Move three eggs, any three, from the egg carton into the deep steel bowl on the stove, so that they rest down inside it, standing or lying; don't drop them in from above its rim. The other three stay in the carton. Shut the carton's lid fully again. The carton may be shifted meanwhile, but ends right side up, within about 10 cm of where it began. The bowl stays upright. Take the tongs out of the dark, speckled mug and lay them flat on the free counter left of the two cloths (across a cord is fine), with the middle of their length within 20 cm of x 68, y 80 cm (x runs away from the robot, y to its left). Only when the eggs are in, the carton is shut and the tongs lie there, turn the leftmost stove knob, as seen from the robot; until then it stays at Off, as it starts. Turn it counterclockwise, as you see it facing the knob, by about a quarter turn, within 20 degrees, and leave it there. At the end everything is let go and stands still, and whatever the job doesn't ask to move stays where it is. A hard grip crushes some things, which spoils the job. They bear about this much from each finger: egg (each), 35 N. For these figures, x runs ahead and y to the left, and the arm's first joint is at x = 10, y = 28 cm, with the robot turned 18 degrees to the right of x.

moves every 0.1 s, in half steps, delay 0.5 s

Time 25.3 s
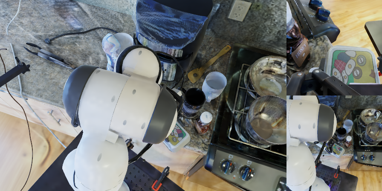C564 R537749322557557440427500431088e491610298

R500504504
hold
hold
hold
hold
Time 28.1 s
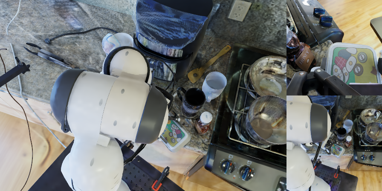C564 R535747321569552449430528434085e486608296

R483486487526500468490
R483488487524500468490
R483488487524500468490
R483490487522498467490
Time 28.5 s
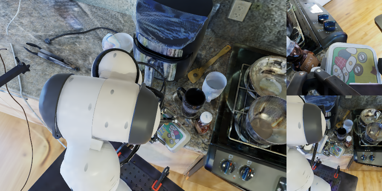C564 R533745320576547456436545438085e482607294

R481492487522498467490
R481492487522500467490
R481494485522500467490
R481494487522500467490
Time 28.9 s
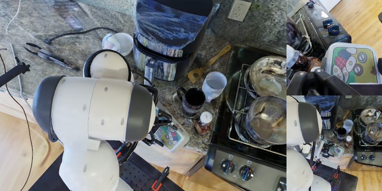C564 R531743318583541461444562446085e480607295

R483496487520500467490
R483496487520498467490
R487496491514500475490
R486498493514500477490
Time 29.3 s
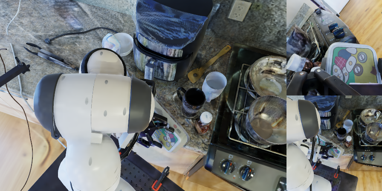C564 R528742316588532466454576455085e480608299

R486498493514502475490
R486498493514502475490
R486498495514502475490
R490498495509502481490
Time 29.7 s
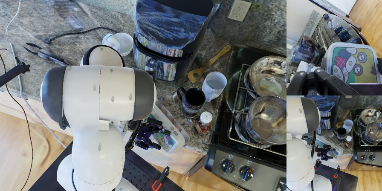C564 R526742314592523469466587464085e481612306

R492498497507504484490
R494496500503504490490
R496496500500504494490
R496496502498504496490
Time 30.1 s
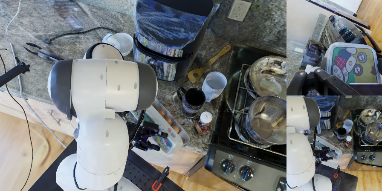C564 R525742313594516472475592471085e482615312

R496496502498504496490
R496496502
R496496500
R496496498
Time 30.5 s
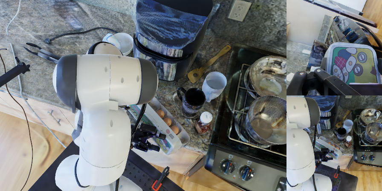C564 R524742312595512473480595474085e483618316

R496496498
R496496498
R496496498
R498496500
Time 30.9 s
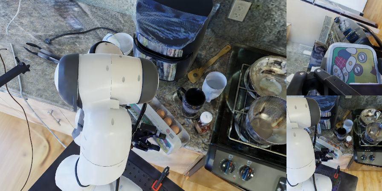C564 R524742313595511471481595475085e483619317

hold
hold
hold
hold
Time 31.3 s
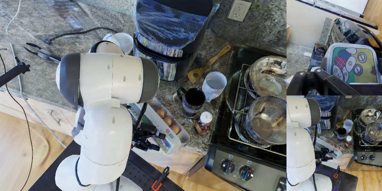C564 R524742313595511470481595475085e484619317

R500498498498500500514
hold
hold
hold
R498498498
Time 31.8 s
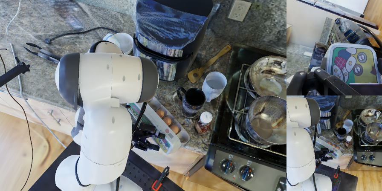C564 R524742313595511471482595475085e483620317

R494498494
R485492487
R475488480
R476472494513510515500
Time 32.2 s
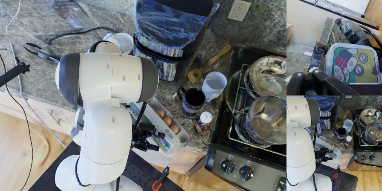C564 R524742313595510471482595473089e483620318

R483456511526518526500
R496440534539528541500
R511422549549536549500
R520408557553538552500
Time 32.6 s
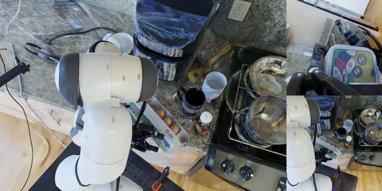C564 R522742311595510470481594472089e482618315

R528398564559538550500
R530406568563536548460
R528426564561536550460
R526456560559538550460
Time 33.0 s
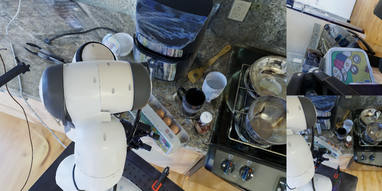C564 R516740312586529458462591485089e475610300

R526480560555540552465
R528494562553540554475
R528500564551542553484
R530500566551542553493
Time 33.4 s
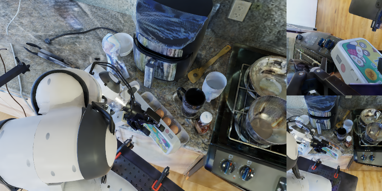C564 R517728321564560453440578517076e462603272

R530498568549542553500
R532498568549542553500
R534500566547542551500
R535522552536534538500
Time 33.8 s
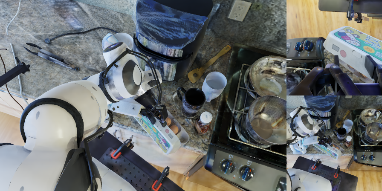C564 R518726329534586461428550548042e460603261

R534544538525524524500
R528566524511514511500
R523580516506508504500
R508562499504506500500
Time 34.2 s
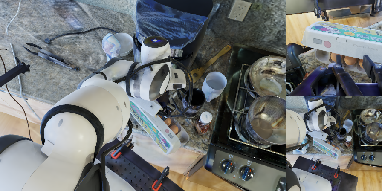C564 R518725338500598480431515571042e465602261

R495540484504506498500
R484514473504504496500
R474496468506504496500
R464488464506504494500
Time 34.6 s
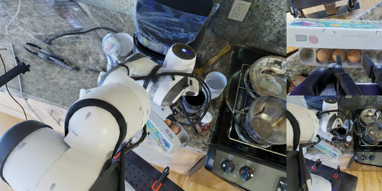C564 R520732342488599489437501577042e470602265

R459484459506504494500
R455490455506506494500
R453494453504506494500
R465496460504508494500
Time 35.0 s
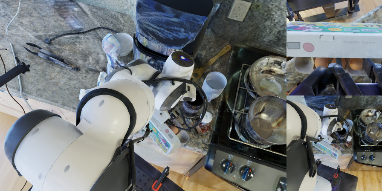C564 R517738339486598488437501578042e471602267

R476496468504508494500
R508494507509508489500
R533494542513508483500
R546496563515508479500
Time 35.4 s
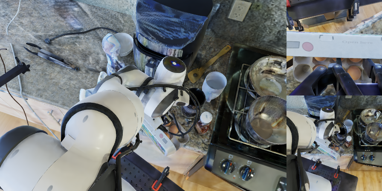C564 R510737335487599489436500577042e467602260

R552500568515508479500
R546502555511508483500
R543502543507508486500
R536502526503508490500
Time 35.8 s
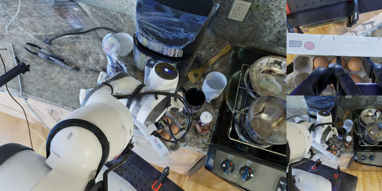C564 R508737333489599492436499576042e463603256

R533502516503508490500
R531500510501506492500
R530500508501506492500
R528498506501506492500
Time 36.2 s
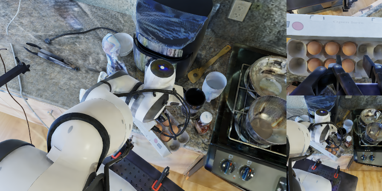C564 R511736341495600499436498577042e464603258

R528498506501506492500
R524500504501506492500
R518500501500504496500
R510502501
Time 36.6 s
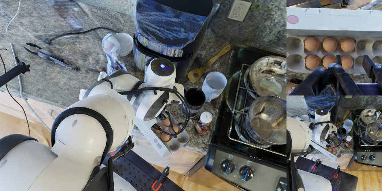C564 R512737343496600499437498577042e465602260

hold
hold
hold
hold
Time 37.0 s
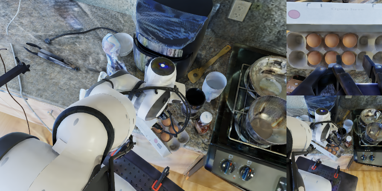C564 R515736343499600500438500579042e465602260

hold
R494506500
R488514501
R476534504
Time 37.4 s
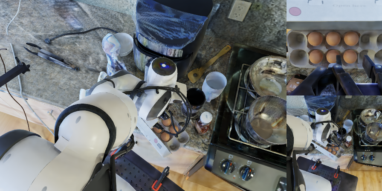C564 R516737343499600500439500579042e466602262

R464554506
R462568502
R466574500
R476554498
R484548499
R490542499
R490536497
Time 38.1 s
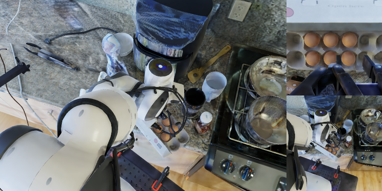C564 R513743345500600500438500579042e468602266

R490534495
R492532493
R492528493
R494524494
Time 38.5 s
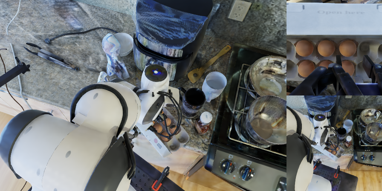C564 R511750345499600500438500579042e472602272

R494522494
R496522494
R497518492
R497516492
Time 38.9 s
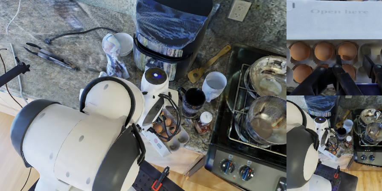C564 R511754345499600500438500579042e475602276

R499512492
R498508494
R498506494
R498504494
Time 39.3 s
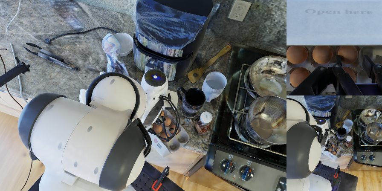C564 R510756345499600500438500579042e477603279

R498502494
R498502494
R498502494
R498502494
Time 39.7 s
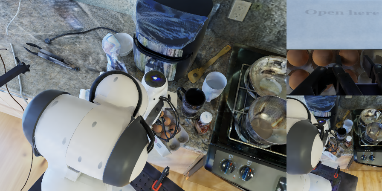C564 R510758345499600500438500579042e478603281

R498500494
R500500496
hold
hold
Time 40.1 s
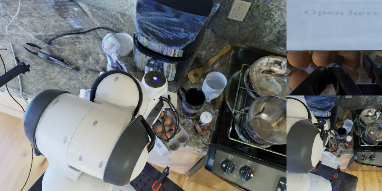C564 R510758345499600500438500579042e478603281

hold
R502498498500500498493
R504498496500500498493
R502498496500500498495
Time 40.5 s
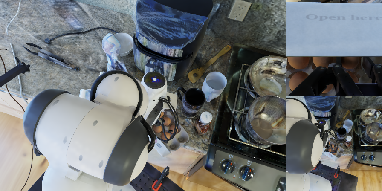C564 R510758344499600500439500579042e478603281

hold
hold
hold
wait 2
R500498500500500500507
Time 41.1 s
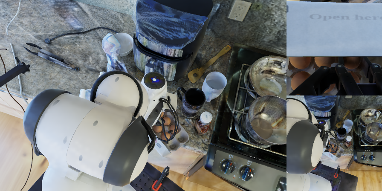C564 R510758344500600500439500579034e478603281

R500498500500500500507
R500492500500500500505
R500486500
R500468500
R498452498
R500438496
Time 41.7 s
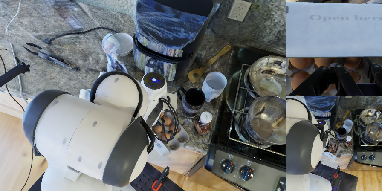C564 R510758344500600500438500579042e478603280

R500430496
R498438498
R498452498
R494470500500502506500
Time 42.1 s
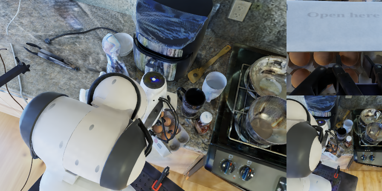C564 R511756344501600500439500579042e476602277

R492486499499500508500
R490494501499500508500
R490498501499500508500
R488500501499500508500
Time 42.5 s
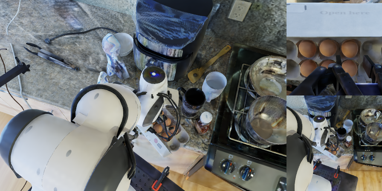C564 R512747344503600500439502579042e470602270

R488500501499500508500
R490498503499498508500
R494498504
R498496506
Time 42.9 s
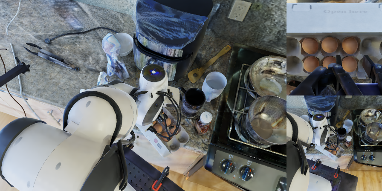C564 R513745344503600500439502579042e469602267

R502498506
R502498504
hold
hold
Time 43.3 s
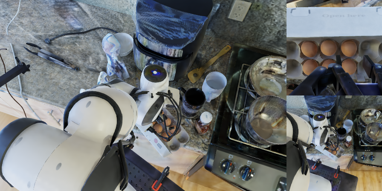C564 R511745343500600500440500580042e469602267

hold
hold
R500514502
R498524504
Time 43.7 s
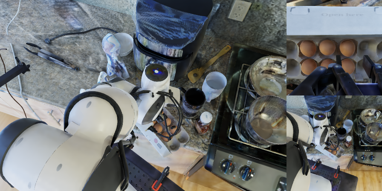C564 R511745344499600500439500579042e469602267

R498540506
R497550508
R497554510
R499552508
R499546508
R499538508
R502530506
